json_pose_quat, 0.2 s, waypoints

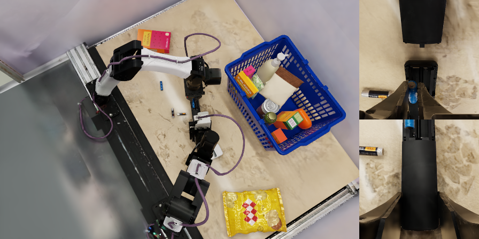R 304 -11 19, 35 80 -48, 92 -40 0, 38. L 342 98 39, 1 9 -100, 91 -41 -3, 9. Camera 104 -206 1184, 12 21 -97, 86 -51 -1
{"right": {"position": [0.304, -0.011, 0.019], "rotation": [0.278, -0.719, -0.473, -0.427], "gripper": 0.038}, "left": {"position": [0.342, 0.098, 0.039], "rotation": [0.034, -0.839, -0.543, -0.027], "gripper": 0.009}}

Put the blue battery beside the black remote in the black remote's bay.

{"right": {"gripper": 0.000}, "left": {"position": [0.346, 0.101, 0.044], "rotation": [0.031, -0.836, -0.547, -0.037], "gripper": 0.000}}
